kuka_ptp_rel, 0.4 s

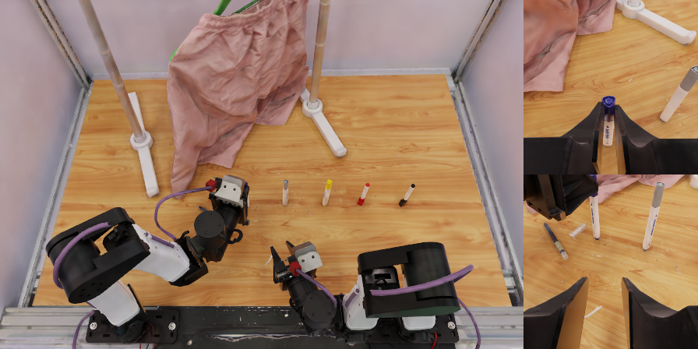R joints 92 102 13 88 70 1, 150 -26 101, 93 37 -1, 37 -93 -1, 34. L joints -54 93 19 70 -35 -2, 292 60 118, 94 -34 -7, -34 -94 0, 11. Camera -171 -9 979, 50 3 -86, 0 -100 -3

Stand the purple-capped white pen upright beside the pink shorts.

R: PTP_REL {A1 0.00, A2 0.10, A3 0.00, A4 0.02, A5 0.00, A6 0.07}
R: GRIP(34.4)
L: GRIP(0.0)
